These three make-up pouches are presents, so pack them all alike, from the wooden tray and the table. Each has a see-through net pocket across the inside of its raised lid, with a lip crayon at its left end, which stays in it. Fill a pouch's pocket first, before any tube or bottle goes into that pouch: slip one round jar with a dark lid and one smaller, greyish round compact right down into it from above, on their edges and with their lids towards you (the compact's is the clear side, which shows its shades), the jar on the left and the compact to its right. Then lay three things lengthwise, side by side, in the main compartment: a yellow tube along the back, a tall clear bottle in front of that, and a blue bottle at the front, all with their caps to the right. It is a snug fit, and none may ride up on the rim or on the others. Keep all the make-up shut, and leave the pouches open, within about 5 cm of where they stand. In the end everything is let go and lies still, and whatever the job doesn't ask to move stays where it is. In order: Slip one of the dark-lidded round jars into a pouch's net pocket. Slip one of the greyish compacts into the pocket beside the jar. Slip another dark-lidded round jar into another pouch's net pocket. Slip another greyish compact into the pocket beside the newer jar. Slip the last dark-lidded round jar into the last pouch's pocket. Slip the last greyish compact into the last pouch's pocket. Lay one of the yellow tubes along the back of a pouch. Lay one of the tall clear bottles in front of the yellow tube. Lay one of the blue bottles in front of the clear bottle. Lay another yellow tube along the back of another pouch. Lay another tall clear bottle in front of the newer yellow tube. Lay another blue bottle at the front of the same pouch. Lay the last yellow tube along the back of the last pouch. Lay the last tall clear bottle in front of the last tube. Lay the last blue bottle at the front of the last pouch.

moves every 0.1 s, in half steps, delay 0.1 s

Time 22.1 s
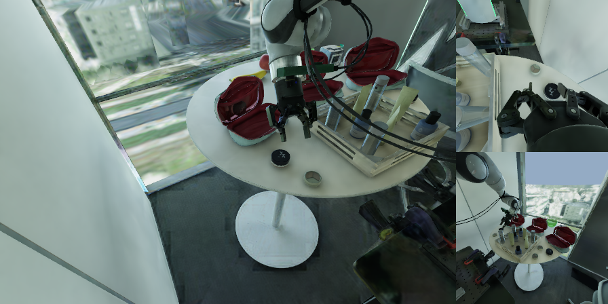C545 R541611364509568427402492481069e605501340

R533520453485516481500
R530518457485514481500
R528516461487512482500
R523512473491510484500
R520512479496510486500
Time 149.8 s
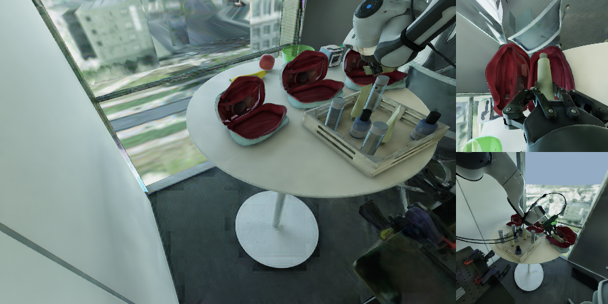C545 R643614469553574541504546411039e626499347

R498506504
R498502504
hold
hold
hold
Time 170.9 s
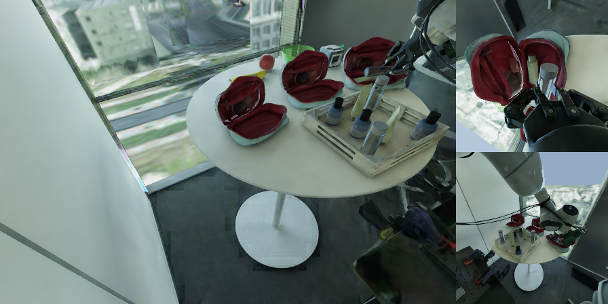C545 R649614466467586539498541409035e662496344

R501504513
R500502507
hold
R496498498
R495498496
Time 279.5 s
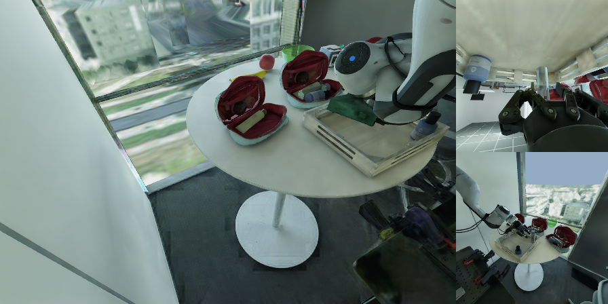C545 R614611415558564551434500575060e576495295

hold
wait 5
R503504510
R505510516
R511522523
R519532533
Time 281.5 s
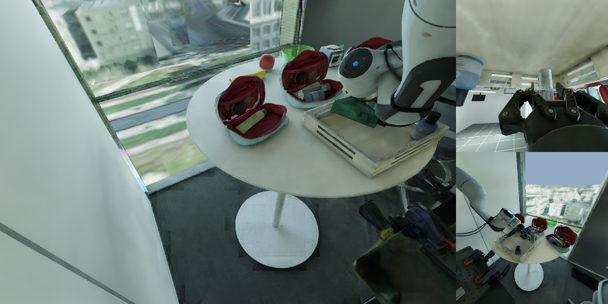C545 R621617420559564550435501576060e574501303

R505520516
R502518515
R499518514
R499516514
R499516514
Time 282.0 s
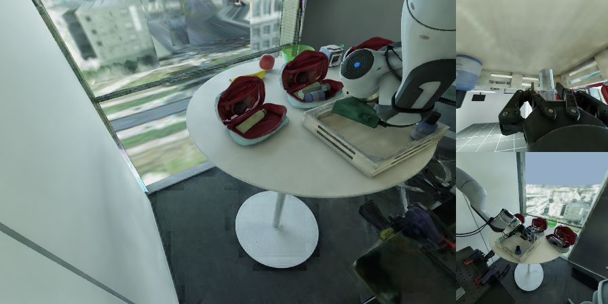C545 R622618421558564550435501576060e574502304

R499516514
R500512512500500500460
R498506508500500500460
R496502505500500500460
R496498500500500500460
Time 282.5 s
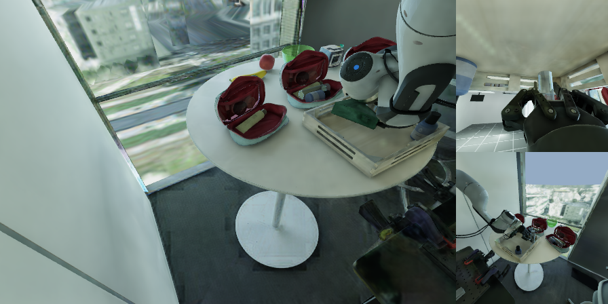C545 R622620422558564550434501575036e574504305

R498498497500500500464
R498498497500500500465
R500498496500500500465
R500498496
R500498496
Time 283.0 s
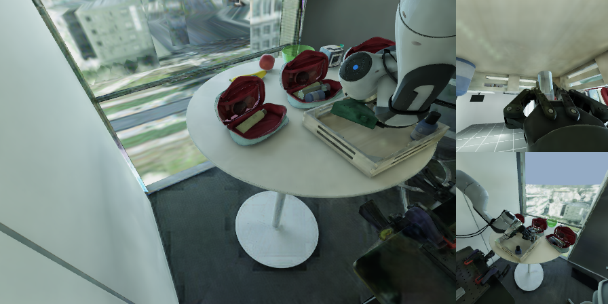C545 R622620423558564550434500575036e574504305

R500498496
R500498496
R501498497
R502498496
R502498496
R503498498
R503498498
R503498498
R503498498
R504498500
R504498500
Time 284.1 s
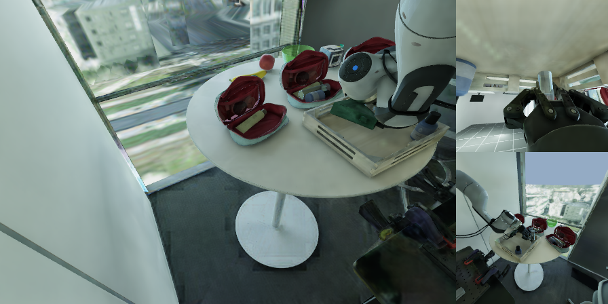C545 R621620422558564551434500575036e573504305

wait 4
R498498504
hold
hold
R499486494
R501474486
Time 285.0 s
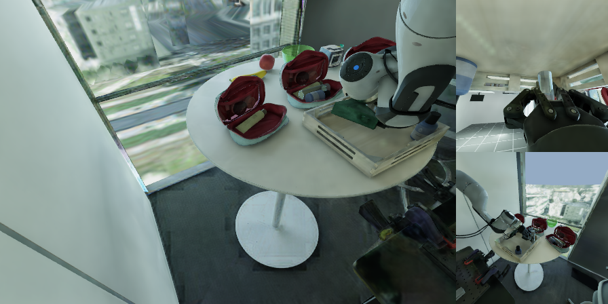C545 R622619422558564551434501575036e574503304

R492448482495500507490
R481428479491500512490
R456410477483498526490
R441400474474498536490
R423414471470498543490
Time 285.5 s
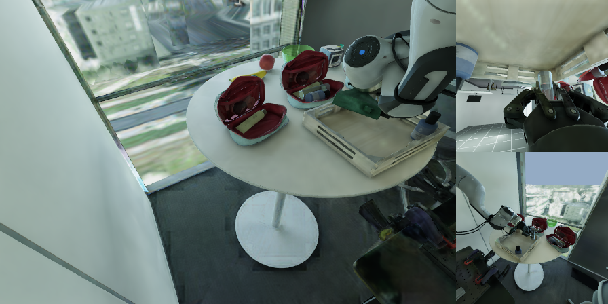C545 R618608423553567551432498573036e580494302

R412432468467498547490
R422454469471498542490
R416472470472496539490
R408482473475496537490
R410488476478496534490
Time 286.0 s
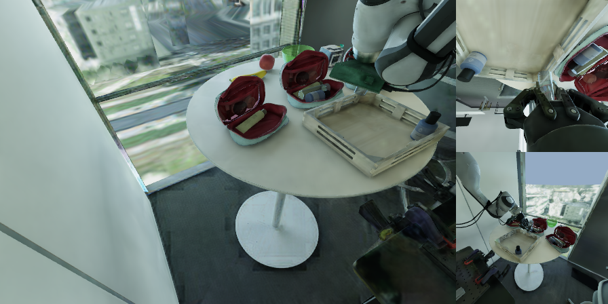C545 R604600419534585541431493572036e599475304

R406486481479496531490
R404484482479496531490
R410484485480498530490
R406482485479496531490
R405482483479496531490
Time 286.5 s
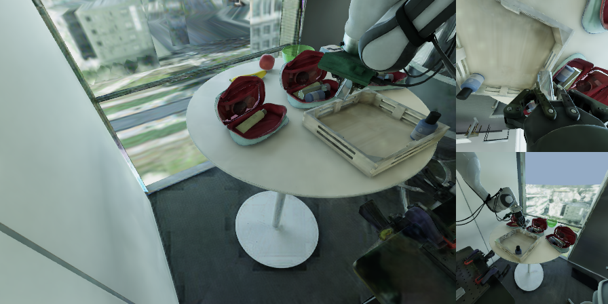C545 R587601415515594531430488571036e607471307

R410482485479496528490
R408482484480496530490
R404482482479496531490
R409482483479496528490
R405482483478494529490
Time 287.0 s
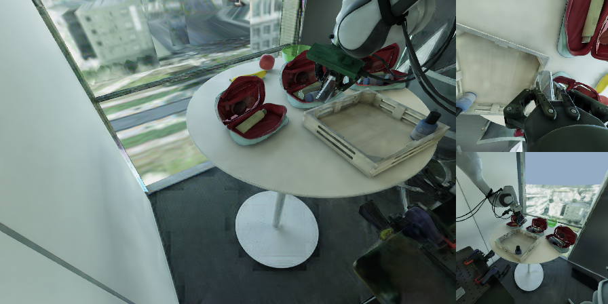C545 R571601412496598520431483570036e610471310

R402482483479494531490
R406484485479494531490
R404488486479494531490
R401492488479494531490
R406494490479496528490
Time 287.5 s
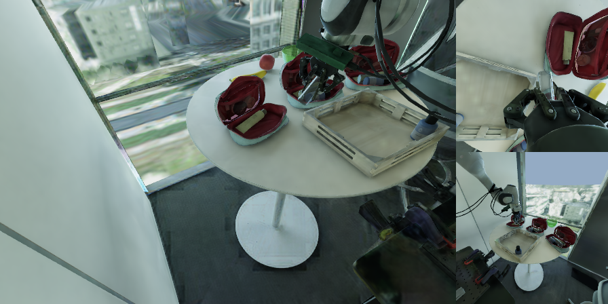C545 R555599408476597509432477570036e611472313

R400498491478494529490
R395498490476494530490
R401498493478494529490
R397500497477494532490
R393502499476494535490
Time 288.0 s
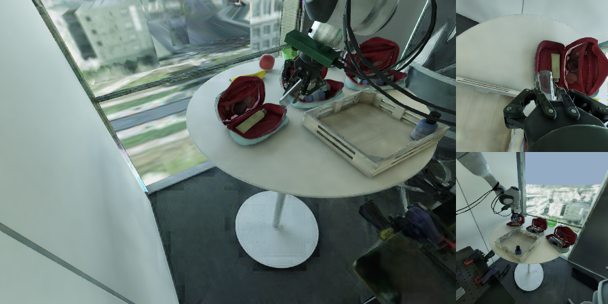C545 R539600404460591497434473571036e610476318

R403502501479494531490
R403516501477494532490
R407526499477494532490
R413528497478494529490
R427534498482496524490
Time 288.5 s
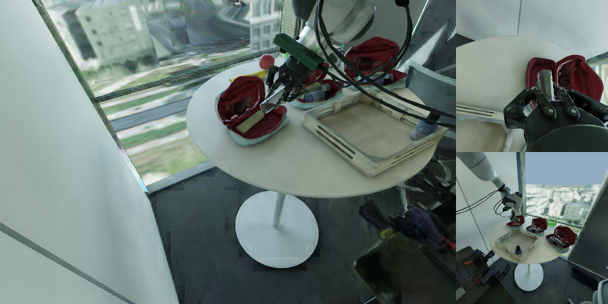C545 R524604402444582486437469572036e607483325

R438532501484496521490
R446528499487498517490
R453520499488498516490
R463510500489498513490
R474504499490498510490
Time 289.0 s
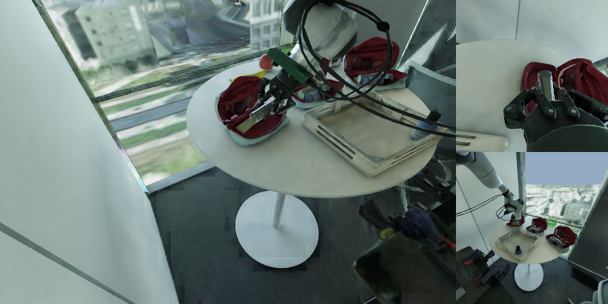C545 R517612402438576482439468572036e605490331

R480500498492498509490
R485500497491498508490
R485502495492500507490
R487502494492500507490
R487502494492500507490e513512518
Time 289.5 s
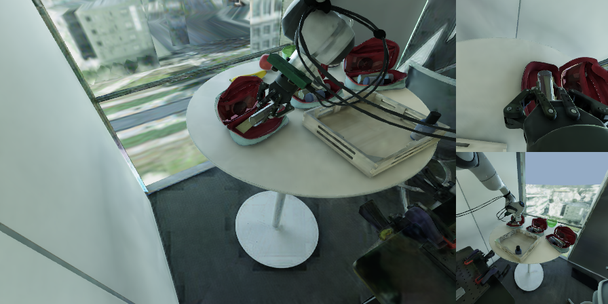C545 R517615401437575481439468572036e605492333

R486498496492500507490
R487494498494500506490
R489490502496500505490
R487488501
R487488501
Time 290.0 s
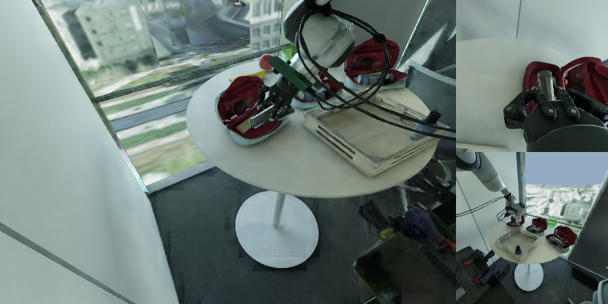C545 R517616401436574479439467572036e605493334

R487488501
R489490502
R495494503
hold
hold
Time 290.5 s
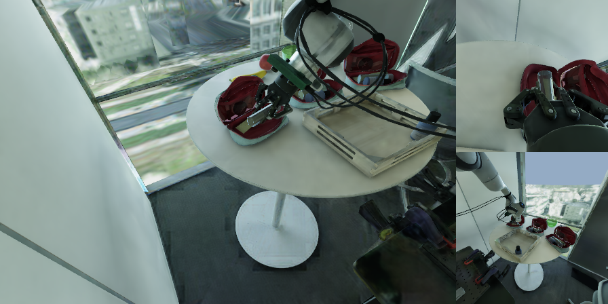C545 R516614401434573479440466572036e606493335

R501502497
R500502496
R500500496
hold
hold
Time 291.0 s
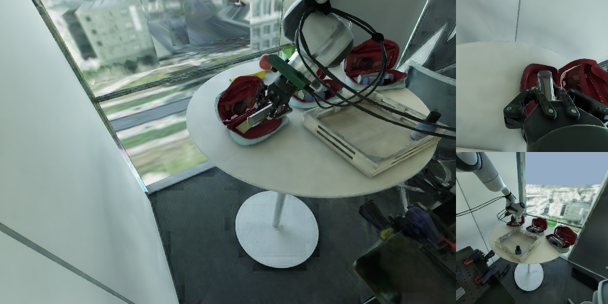C545 R515615401435573478440468573036e606494335

hold
R498508504
R493516508503498501490
R488532511505496501490
R485548513505496501490
R486542512507496500490
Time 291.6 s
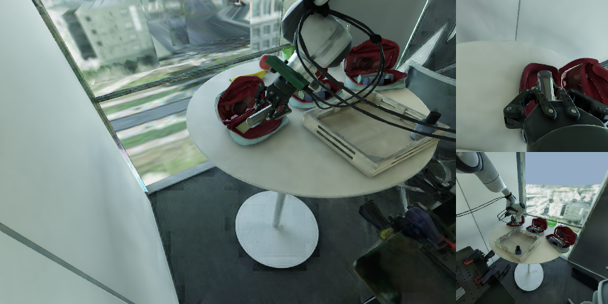C545 R515617401435573478439468573036e605495336

R490540510508496502490
R493536511508496502490
R494530510510496501490
R494526510510498501490
R490520515508498502490
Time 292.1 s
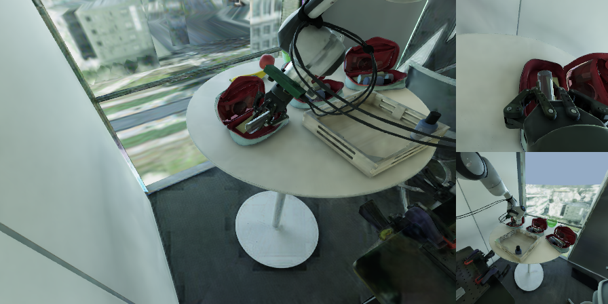C545 R514623402435573477438468572035e604500338

R488514519508500502490
R488510519508500502490
R488506519508500502490
R486504520507498500490
R485502518507498500490
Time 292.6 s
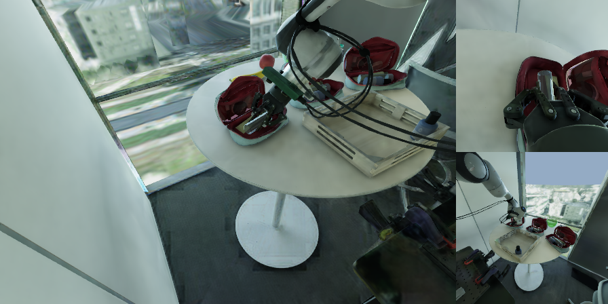C545 R512624404435572477439467572035e603502339

R488500516507498500490
R489498513
R492500509
R494502506
R496504505
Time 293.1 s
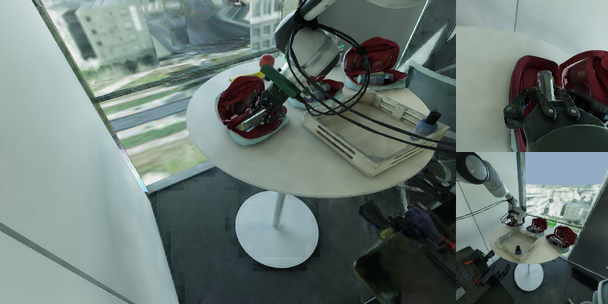C545 R511623406434572478438465571035e603503340

R497504502
R497504502502500499514
R497504502502500499509
R498504501502500499509
R498504501
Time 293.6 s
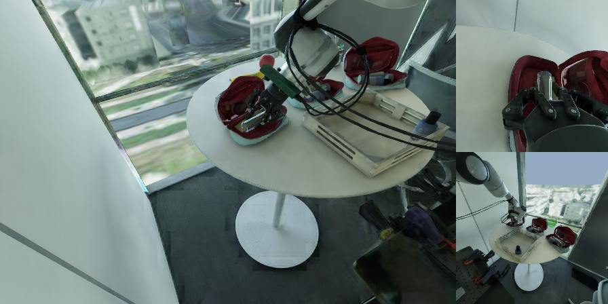C545 R511623406434572478438465570044e603503340

R501504502
R502504503
R502502503
hold
hold
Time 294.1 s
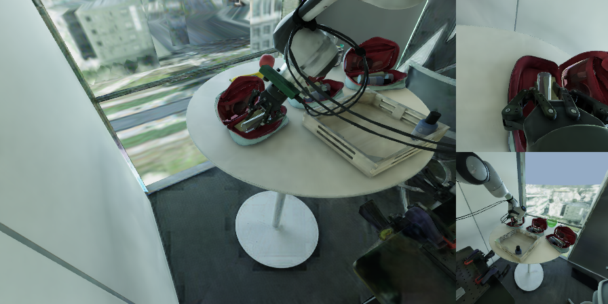C545 R510623406435573478438465570044e603503340

hold
R506492499
R513482495
R520456498500500500500
R527432503499496498500
R541412499495486496500
R555402491490476494500
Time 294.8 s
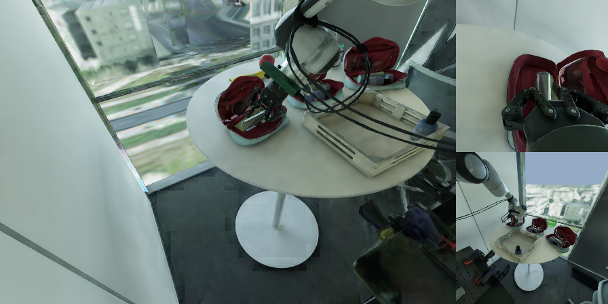C545 R512619408436574479437465569044e604501339

R575414482486466492505
R587430475482460489505
R599452468480456489500
R603468466480454489500
R575480470483466491500
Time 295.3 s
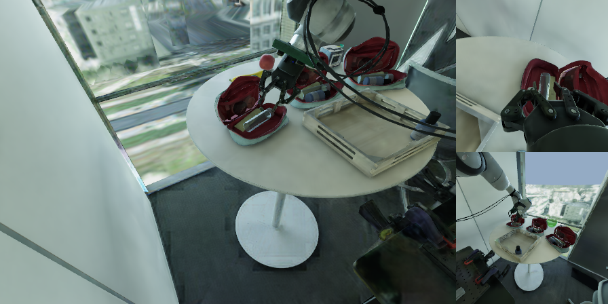C545 R527607406449575459420475554050e608498339

R573488474484464493500
R577494474484458493500
R563498477486464496500
R572498484486462496500
R581496483485458497500
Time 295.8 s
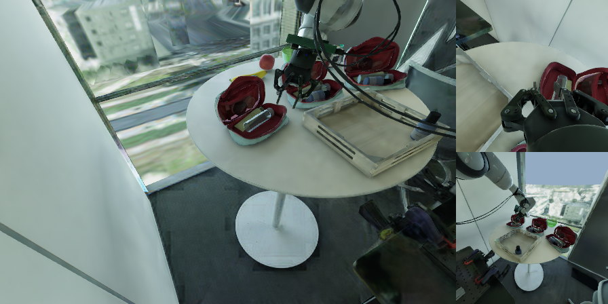C545 R540605403463574444409485539050e611501343

R567496484487464498500
R573494486486462499500
R581494483485458497500
R565494485487466498500
R572494488485464497500
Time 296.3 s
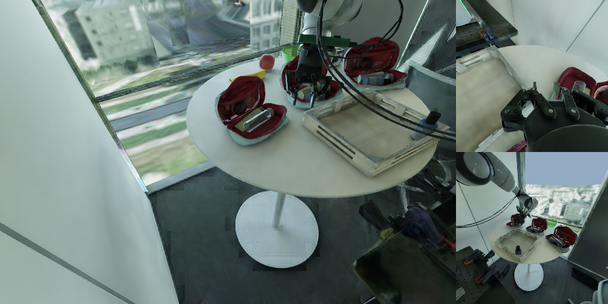C545 R554605400481571432402492519049e611507346

R582494485485458497500
R569494488486464499500
R574494487486462499500
R582492485483460498500
R567490489486466499500
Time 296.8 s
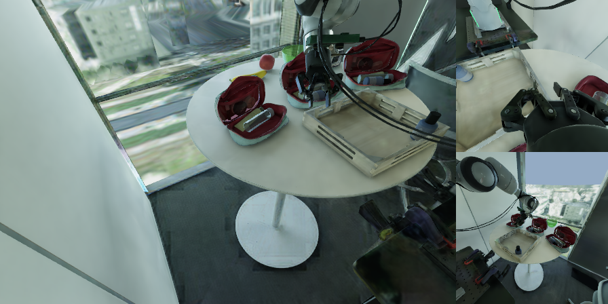C545 R567605397500567425400498498049e611513349

R574490487485464497500
R583490487482460497500
R569490488486466499500
R574492487485462497500
R581490483482458497500
